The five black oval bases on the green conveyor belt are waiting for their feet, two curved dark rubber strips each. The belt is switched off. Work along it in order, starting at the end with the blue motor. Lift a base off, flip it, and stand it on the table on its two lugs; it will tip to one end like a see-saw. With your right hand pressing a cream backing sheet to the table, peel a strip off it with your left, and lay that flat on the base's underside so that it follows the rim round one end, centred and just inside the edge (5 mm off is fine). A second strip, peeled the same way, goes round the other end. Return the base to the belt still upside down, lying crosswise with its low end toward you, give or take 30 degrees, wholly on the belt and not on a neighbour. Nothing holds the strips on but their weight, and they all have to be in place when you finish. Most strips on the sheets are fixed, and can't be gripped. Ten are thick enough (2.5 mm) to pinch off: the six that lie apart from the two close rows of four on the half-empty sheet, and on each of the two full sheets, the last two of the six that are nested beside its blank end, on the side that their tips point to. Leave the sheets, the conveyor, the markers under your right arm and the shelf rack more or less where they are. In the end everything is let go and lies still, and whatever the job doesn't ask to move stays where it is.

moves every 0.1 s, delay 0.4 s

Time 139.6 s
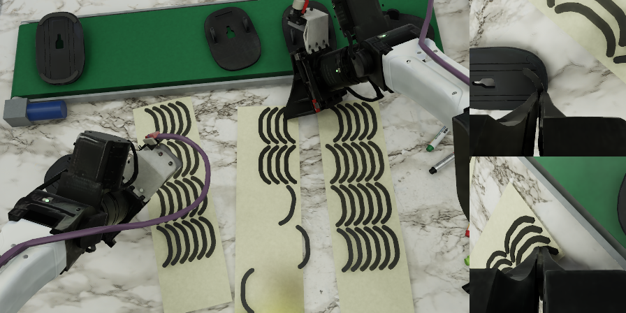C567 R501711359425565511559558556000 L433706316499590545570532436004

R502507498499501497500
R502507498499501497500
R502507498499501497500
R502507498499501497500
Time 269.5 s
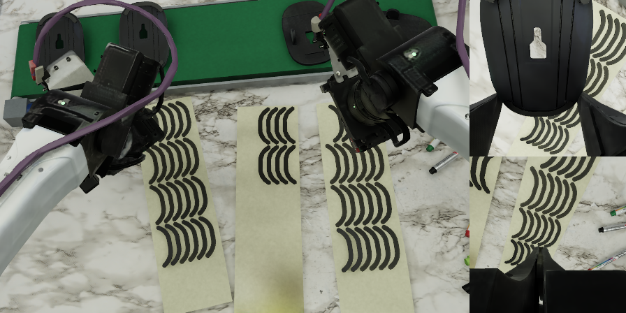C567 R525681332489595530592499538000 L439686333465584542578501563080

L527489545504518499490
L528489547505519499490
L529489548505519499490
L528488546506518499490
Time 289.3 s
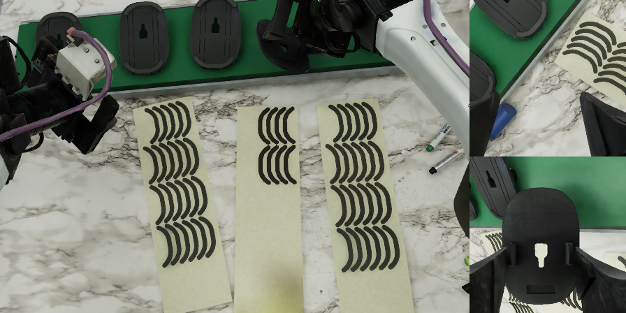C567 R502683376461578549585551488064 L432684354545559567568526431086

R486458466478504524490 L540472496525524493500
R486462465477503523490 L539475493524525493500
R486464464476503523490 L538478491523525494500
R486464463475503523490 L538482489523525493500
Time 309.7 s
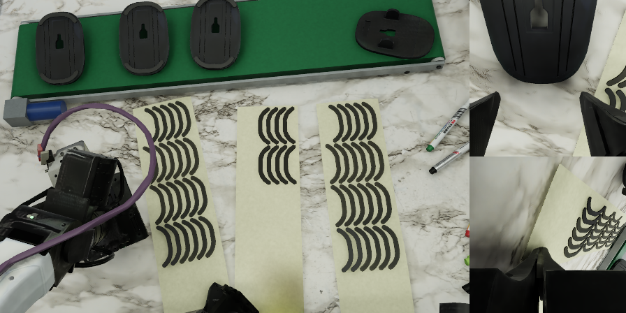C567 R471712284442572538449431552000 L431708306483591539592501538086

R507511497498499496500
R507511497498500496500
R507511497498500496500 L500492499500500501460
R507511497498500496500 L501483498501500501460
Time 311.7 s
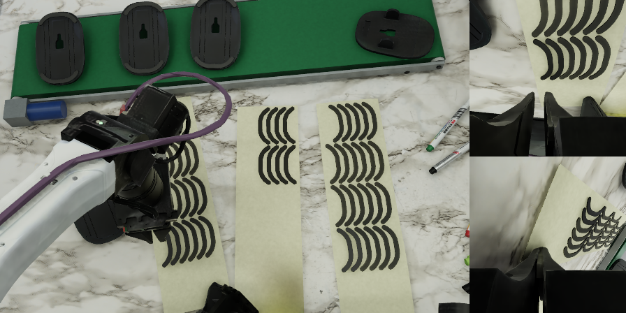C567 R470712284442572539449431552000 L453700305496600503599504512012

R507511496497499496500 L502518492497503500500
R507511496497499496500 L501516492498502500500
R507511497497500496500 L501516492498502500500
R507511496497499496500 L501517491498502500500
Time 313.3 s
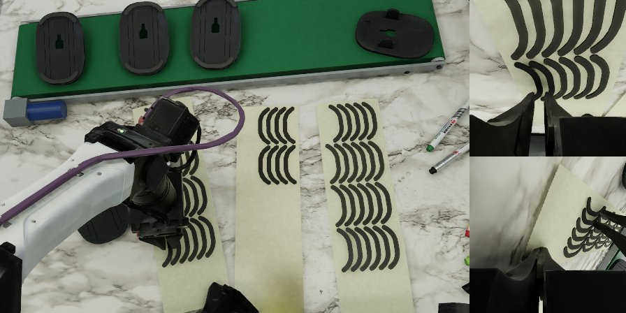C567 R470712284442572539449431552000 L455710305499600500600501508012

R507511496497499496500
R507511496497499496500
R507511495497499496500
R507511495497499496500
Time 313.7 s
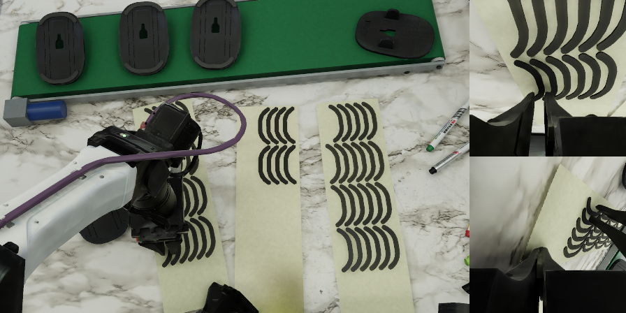C567 R470712284442572539449431552000 L455711303498600499600502507012

R507511495497499496500
R507511496497499496500
R507511496497499496500
R507511496497499496500
R507511495497499496500 L499501502500498500500
R507511495497499496500 L497503503500497500500
R507511495497499496500 L497505503500497500500
R507511496497499496500 L498506502
R507511496497499496500 L498507501
R507511496497499496500 L498507500
R507511495497499496500 L497507500
R507511495497499496500 L497507500
R507511495497499496500 L497507500499497500500
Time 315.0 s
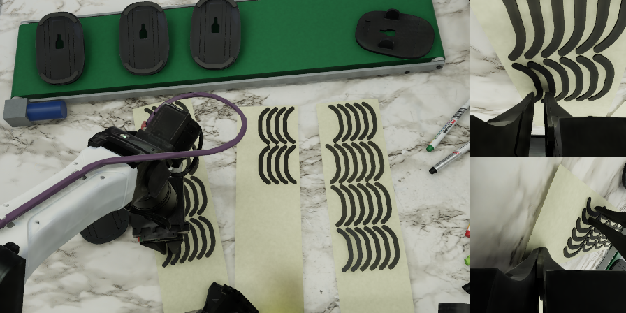C567 R470712284442572539449431552000 L455712304499600500600501507012

R507511496497499496500 L497507500498497500500
R507511496497499496500 L497507500498497500500
R507511496497499496500 L497507500498497501500
R507511495497499496500 L497509500498497501500
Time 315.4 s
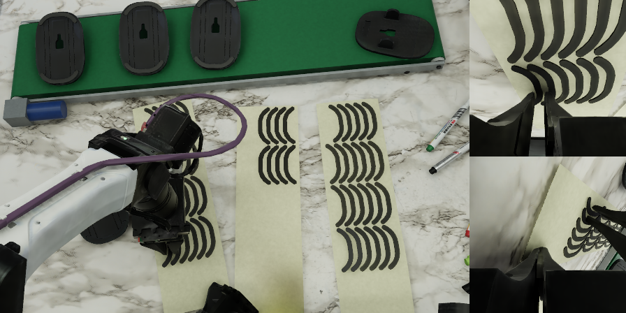C567 R470712284442572539449431551000 L455712304499600500600501507012

R507511495497499496500 L497510500498497501500
R507511495497499496500 L497510500498497501500
R507511496497499496500 L497510500498497501500
R507511496497499496500 L497509500498497501500
R507511495497499496500 L497509500498497501500
R507511495497499496500 L497509500498497501500
R507511495497499496500 L497509500
R507511496497499496500 L497509500
R507511496497499496500 L497509500
R507511495497499496500 L497509500
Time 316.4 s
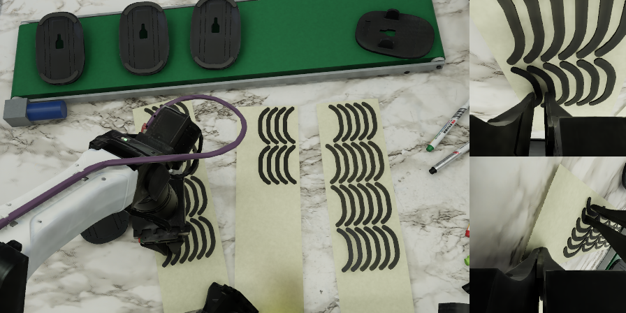C567 R470712284442572539449431551000 L455713304499600500600501507012

R507511495497499496500 L497509500
R507511495497499496500 L497509500
R507511496497499496500 L497509500
R507511496497499496500 L497509500
R507511496497499496500 L497507500
R507511495497499496500 L497504500
R507511495497499496500 L496504500
R507511495497499496500 L495503500
R507511495497499496500 L495503500
R507511496497499496500 L494503500
R507511496497499496500 L495504500
R507511496497499496500 L495505500
R507511495497499496500 L496507499
R507511495497499496500 L497508499
R507511495497499496500 L497508499
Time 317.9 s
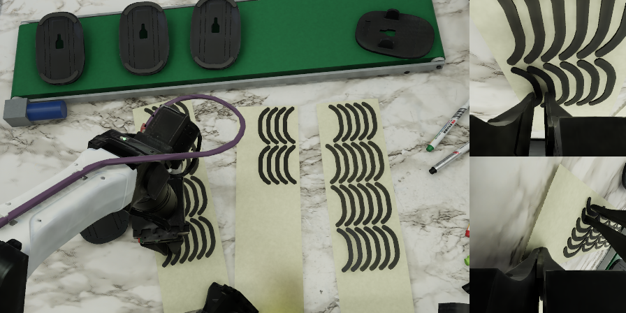C567 R470712284442572539449431551000 L455713304500600500600500508012

R507511495497499496500 L497508499
R507511496497499496500 L497508499
R507511496497499496500 L497508499
R507511496497499496500 L497508499
R507511495497499496500 L497508499
R507511495497499496500 L497508499
R507511495497499496500 L497508499
R507511495497499496500 L497508499
R507511495497499496500 L497508499
R507511496497499496500 L497508499
R507511496497500496500 L497508499
R507511496497499496500 L497508499
R507511495497499496500 L497508499499499499500
R507511496497500496500 L496508500500499496500
R507511495497499496500 L496508500500499495500
R507511496497499496500 L497508500500499495500
R507511496497500496500 L497508500
R507511496497499496500 L497508500
R507511495497499496500 L497508500
R507511496497500496500 L497508500
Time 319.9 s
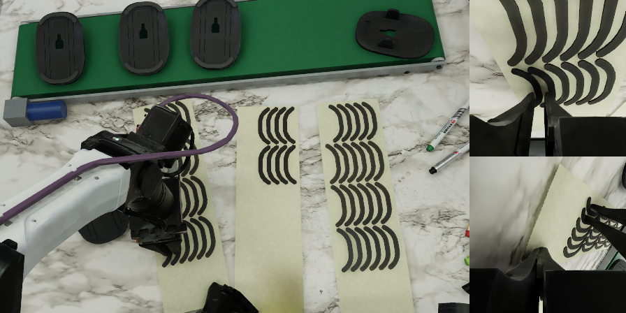C567 R470712284442572539449431551000 L455713303505600499599495510012

R507511495497499496500 L496508500
R507511496497499496500 L497508500
R507511496497500496500 L497508500
R507511496497500496500 L497508500
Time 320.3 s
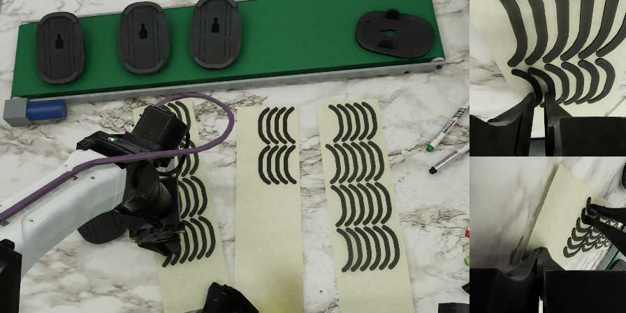C567 R470712284442572539449431551000 L455713303507600499599493510012

R507511495497499496500 L497508500
R507511496497500496500 L496508500
R507511496497500496500 L497508500
R507511496497500496500 L496508500
R507511497497500496500 L496508500
R507511497497500496500 L497507500501501501487
R507511496497500496500 L497507500501501501487
R507511496497499496500 L495507500501501502491
R507511496497499496500 L497507500501501501495
R507511496497500496500 L498506500504501504495
R507511495497499496500 L498506499507501508495
R507511495497499496500 L498505500510501512495
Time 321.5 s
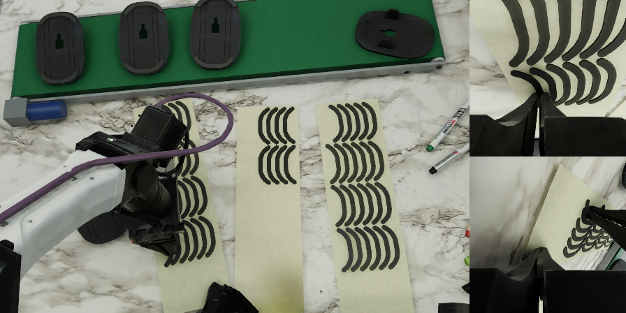C567 R470712284442572539449431551000 L455713303507600499599493510005

R507511496497500496500 L497504500512500515495
R507511496497500496500 L497504500512499515495
R507511496497499496500 L497504500512499515495
R507511496497500496500 L497504501512499514495
R507511496497500496500 L497503501512499514495
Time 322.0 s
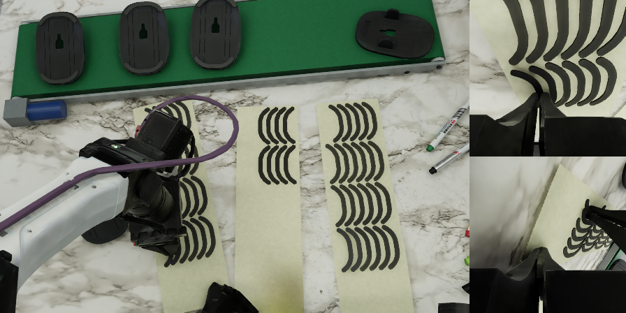C567 R470712284442572539449431551000 L455713303502600505600498508005

R507511496497499496500 L497503501512499514495
R507511497497500496500 L497503501513499514495
R507511496497500496500 L497503501513499514495
R507511495497499496500 L496502501513498514495
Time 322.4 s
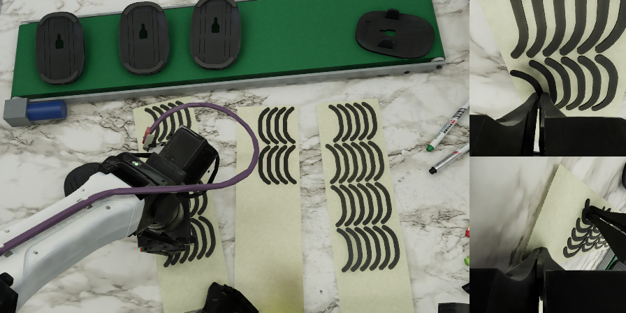C567 R470712284442572539449431551000 L455713303489598516599511506005

R507511496497499496500 L494501503509497510495
R507511496497500496500 L492500505506496507495
R507511496497499496500 L491497506503496503495
R507511495497499496500 L490494507502497503495
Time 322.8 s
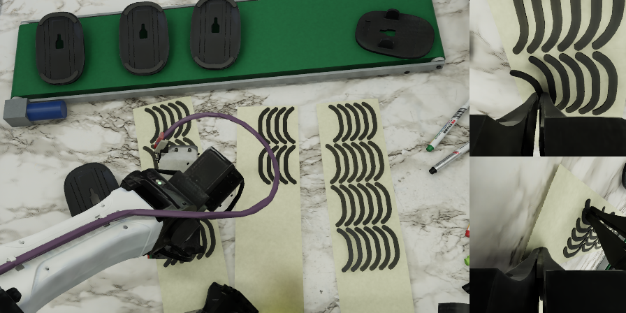C567 R470712284442572539449431551000 L455712303477593529597522505005

R507511496497500496500 L489489508502497503495
R507511496497499496500 L489484509502497503495
R507511496497499496500 L489481509503497503495
R508511496497500496500 L490478508503498504495
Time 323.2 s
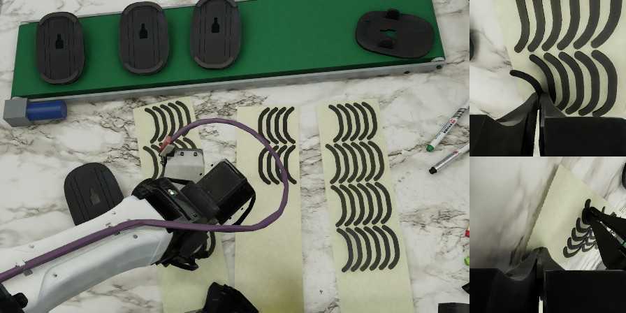C567 R470712284442572539449431551000 L455712303473591533596527505005

R507511495497499495500 L493479507504499503495
R507511495497499496500 L496480508504500502495
R507511496497500496500 L496482508504500502495
R507510496497500496500 L496483508504500502495
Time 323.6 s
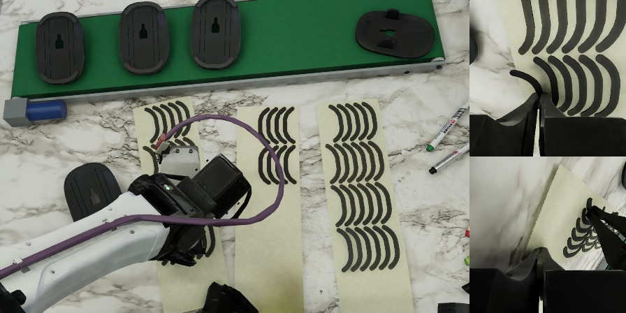C567 R470712284442571539449431551000 L454712304473591531596526507005

R507511496497499496500 L497483509504500502495
R508511496497500496500 L497484509505500502495
R507511496497500496500 L497486508504500501495
R507511496497499496500 L496491505503500501495
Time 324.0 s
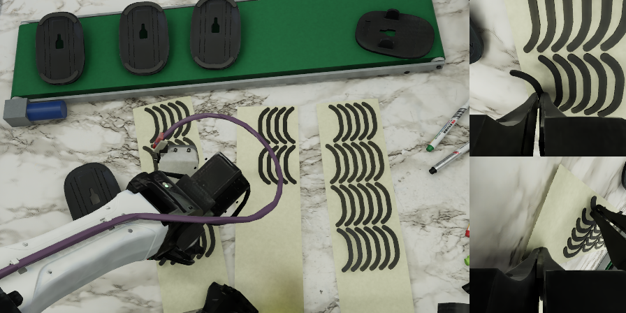C567 R470712284442571539449431551000 L454711304472591531596527507005

R508511497497500496500 L496496502
R508511497497500496500 L498499500
R507511495497499496500
R507511496497499496500
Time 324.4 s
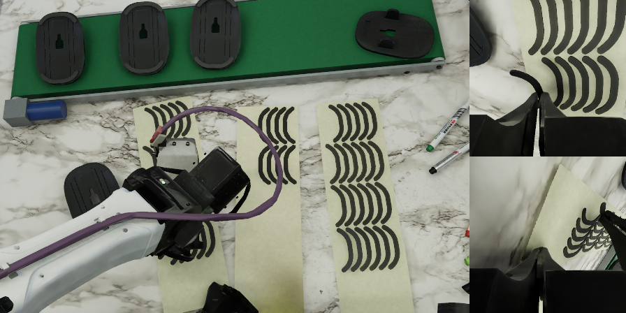C567 R470712284442571539449431551000 L454707306471590534596527508005

R507511496497499496500 L502501500
R507511496497500496500 L502501500
R507511495497499496500 L502501500
R507511495497499496500 L502501500
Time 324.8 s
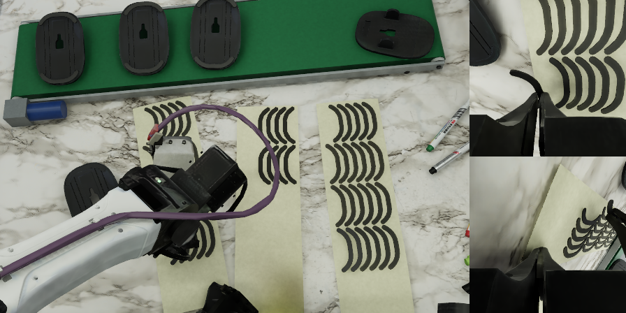C567 R470712284442571539449431551000 L452706306470589534595529508005

R507511496497500496500 L501501500
R507511496497500496500 L501502500
R507511496497500496500 L501502500
R508511496497500496500 L501494500499503500495
R507511496497500496500 L502486500498506501495
R508511496497500496500 L501476499496510502495
R508511497497500496500 L499469497494514503495
R508511497497500496500 L493472494492518505495
R508511497497500496500 L489477491490522506495
R507511496497499496500 L485486488488525506495
R507511496497499496500 L484491488487526507495
R507511496497499496500 L483495490488527506495
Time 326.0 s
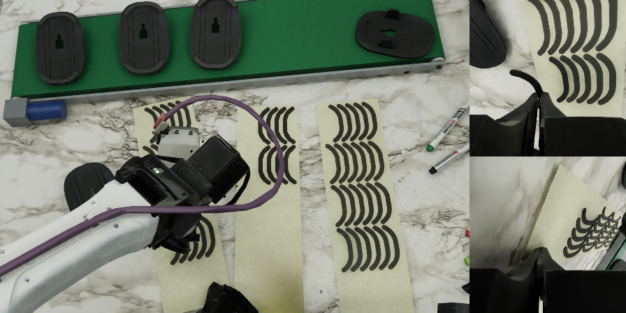C567 R470712284442571539449431551000 L454700308471589536595530500005

R507511495497499496500 L483499490488528506495
R507511495497499496500 L482503489488528506495
R507511495497499496500 L481506488488528506495
R507511496497500496500 L482508489488529506495
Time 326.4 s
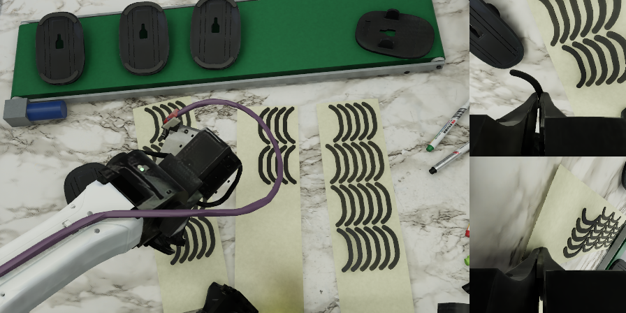C567 R470712284442571539449431551000 L450695307473590535591536478005

R507511496497500496500 L483508491489529505495
R507511496497499496500 L485508493489529504495
R508511496497500496500 L486508494490529503495
R508511496497500496500 L487508494490529503495
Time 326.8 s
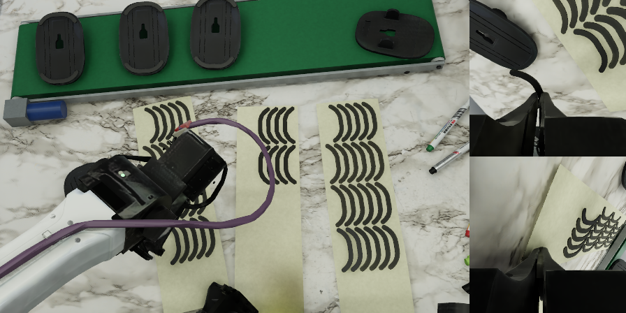C567 R470712284442571539449431551000 L445694305476591534580539453005

R507511496497499496500 L487509494491530503495
R508511496497500496500 L487509494491530503495
R508511496497500496500 L487510494491530503495
R507511496497499496500 L488513496492529503495
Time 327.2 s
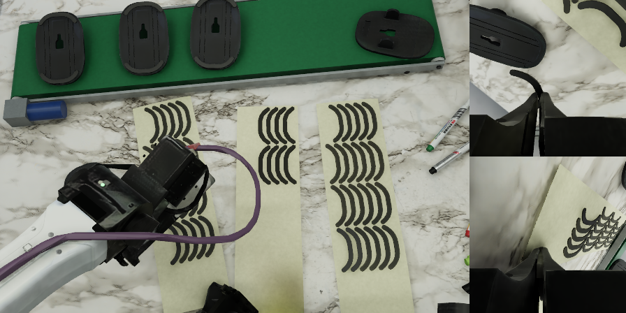C567 R470712284442571539449431551000 L440694303478592531562538432005

R508511496497500496500 L489517497492529502495
R508511496497500495500 L491523499493523501495
R507511496497499496500 L495525502495518500495
R508511496497500496500 L499525504497513498495
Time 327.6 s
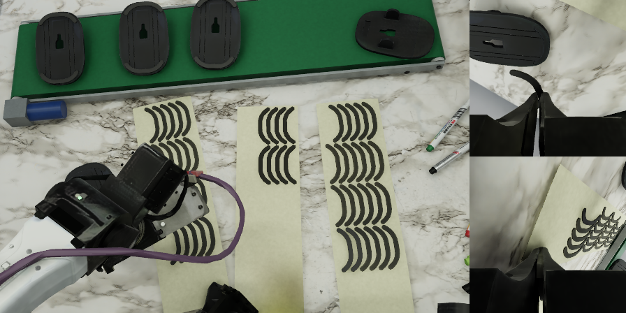C567 R470712284442571539449431551000 L434695302481594530541535416005

R507510497497500496500 L502523505498510497495
R507511495497499496500 L503519504498507497495
R508511496497500496500 L504517503498504497495
R507511496497500496500 L504518501498503497495
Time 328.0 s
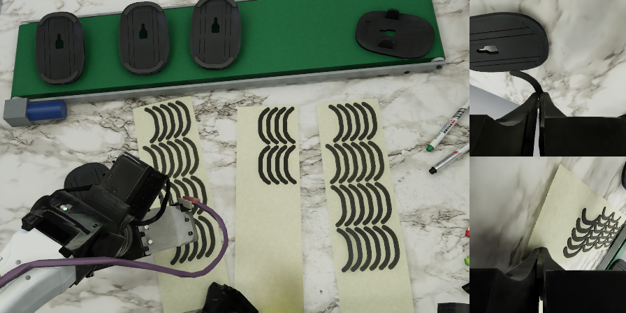C567 R470712284442571539449431551000 L430699302483594528522532408005

R508511496497500496500 L502520499497502497495
R508511496497500496500 L501520498497501497495
R508511496497500496500 L502520499497501497495
R508511496497500495500 L503517499498501497495
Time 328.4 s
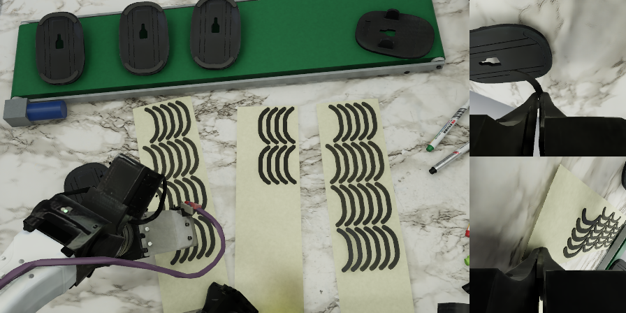C567 R470712284442571539449431551000 L429702304484594530516532407005

R508511497497500496500 L503515498498501497495
R508511497497500496500 L503512497498501497495
R507510497497500496500 L503511496497501497495
R507511496497499495500 L502511495497501497495
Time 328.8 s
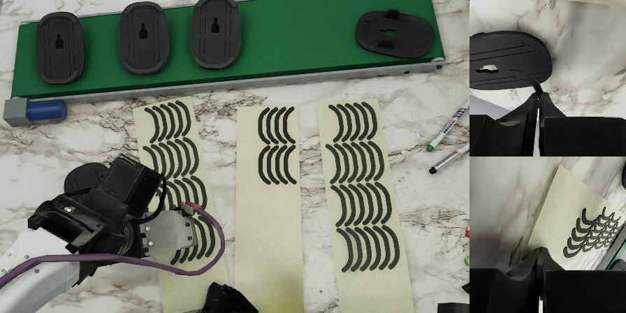C567 R470712284442571539449431551000 L429705305484594530516532407005

R508511496497499496500 L502511494497501497495
R507510496497500496500 L502510495497500498495
R507510495497499496500 L502506497
R507511495497499496500 L502503500
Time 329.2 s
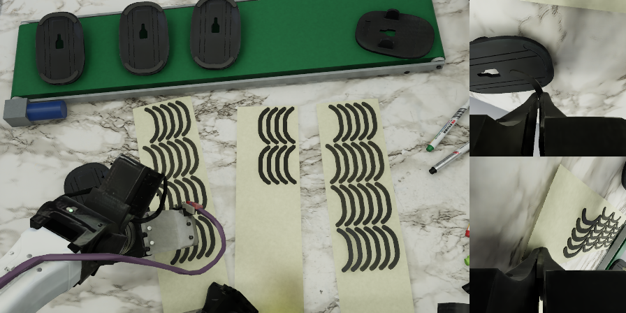C567 R470712284442571539449431551000 L429705305485594530516533407005

R507511496497500496500
R507511496497500496500
R507511496497500496500
R508511496497500496500
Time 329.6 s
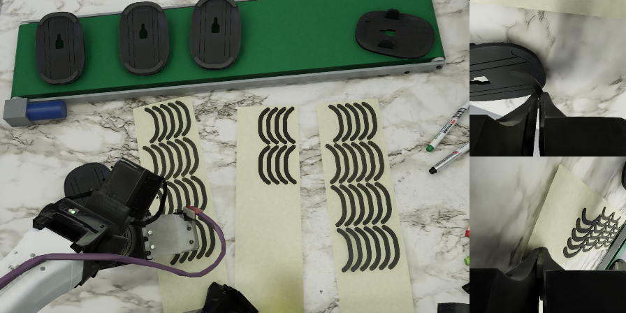C567 R470712284442571539449431551000 L430708304487595528516530406005

R508511496497500496500
R508511496497500495500 L499502501
R508511497497500495500 L500504503501500500495
R508511497497500496500 L500504503
R507510497497500496500 L500505504
R506510496497500496500 L500505504
R507510496497499496500 L500506505
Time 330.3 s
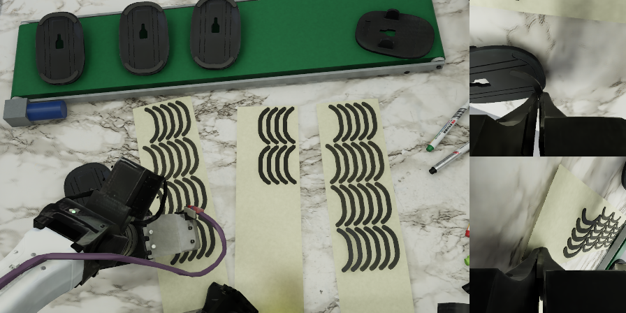C567 R470712284442571539449431551000 L430708304487595528516529406005

R507510496497500496500 L500507504
R507510497497500496500 L500505504
R507510496497499496500 L500504504
R507510496497500496500 L500502504
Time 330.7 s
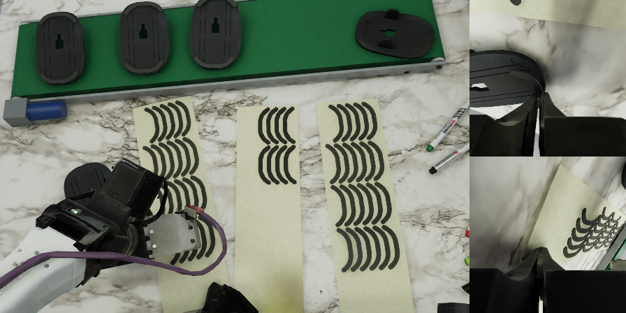C567 R470712284442571539449431551000 L430710305487595528517530406005

R507510496497499496500 L500501503
R507510495497499496500 L500501502
R507510496497500496500
R507510496497499496500
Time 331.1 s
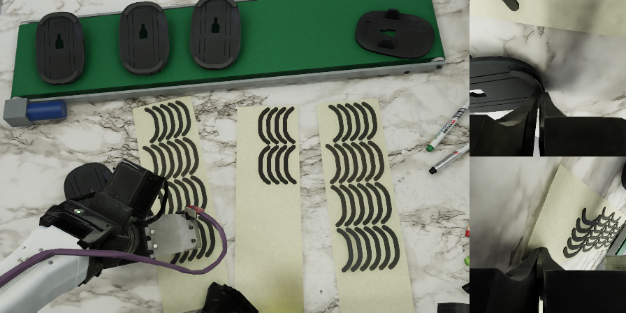C567 R470712284442571539449431551000 L430712305487595528517530406005

R507510496497500496500
R507510496497500496500
R507510496497499496500
R507510496497500496500
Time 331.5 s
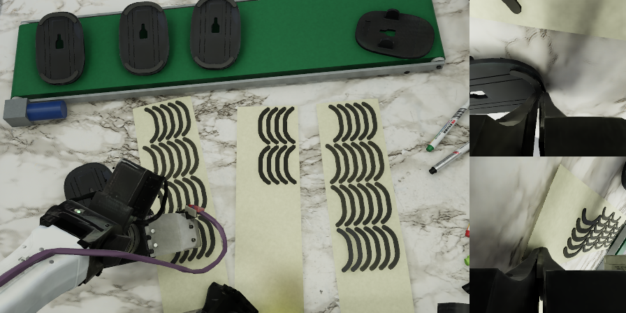C567 R470712284442571539449431551000 L430712306487595529517530406005

R507510497497500496500
R507510496497499496500
R507510496497500496500
R507510496497499496500
R507510495497499496500 L500499500500500500514
R507510496497500496500 L500499500500500500505
R507510496497499496500
R507510496497499496500 L500499500500500500495
R507510496497500496500 L501496502502500499500
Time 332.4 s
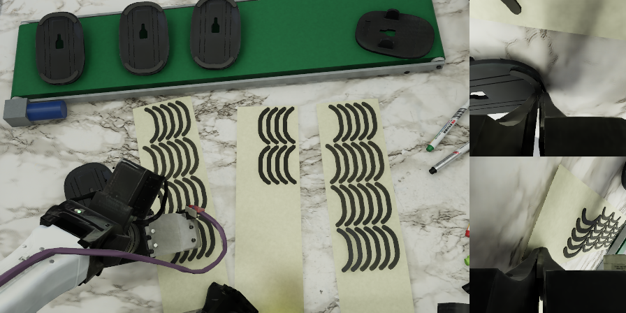C567 R470712284442571539449431551000 L430712306487595529516530406005

R507510495497499496500 L502494503504500499500
R507511495497499496500 L503489505506500497500
R507510496497500496500 L504484507509500496500
R507511496497500496500 L503476505506500497500
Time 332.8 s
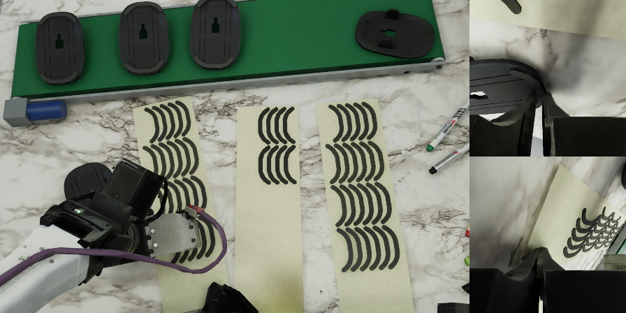C567 R470712284442571539449431551000 L430712306487595529516530406009

R508511496497500496500 L501472502502500499500
R508511497497500496500 L502464497497497500500
R508511497497500495500 L504456496495495500500
R508511496497500495500 L508461494494488497500
R507511496497500496500 L511472490493481495500
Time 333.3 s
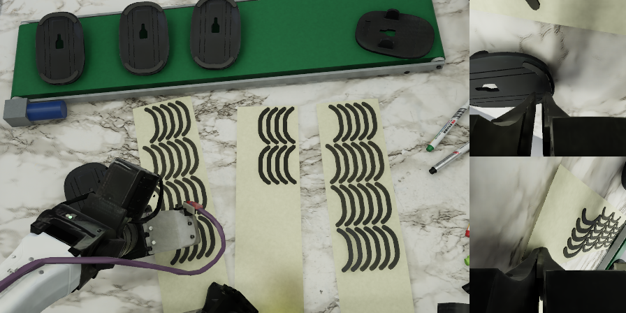C567 R470712284442571539449431551000 L430709307490594534517535408009

R507510496497500496500 L514487486492476493500
R507510497497500496500 L516494485492473492500
R507510496497500496500 L519496488494472491500
R507510497497500496500 L521495491495471490500
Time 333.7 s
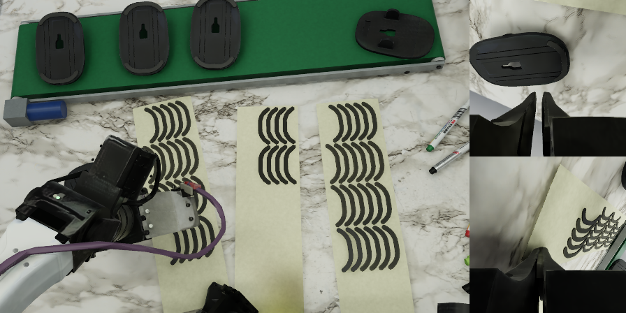C567 R470712284442571539449431551000 L432697309490594532522534409009

R507510496497500496500 L522495493496470490500
R507510497497500496500 L522496493496470490500
R506510496497500496500 L523496493496470491500
R507510496497500496500 L523496494496470491500
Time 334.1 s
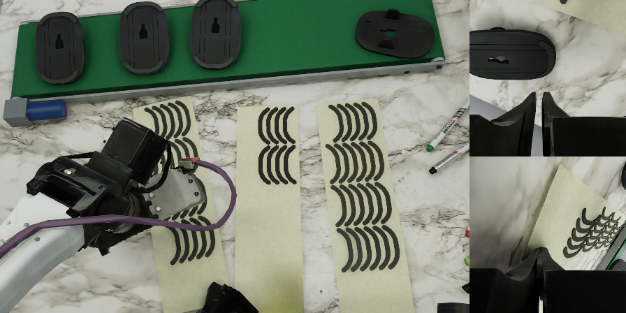C567 R470712284442571539449431551000 L435696307489597523544526414009

R506510496497500496500 L524495494496470491500
R506510497497500496500 L524495494496469492500
R506510497497500496500 L524495494496469492500
R506510497497500496500 L524495494495469493500
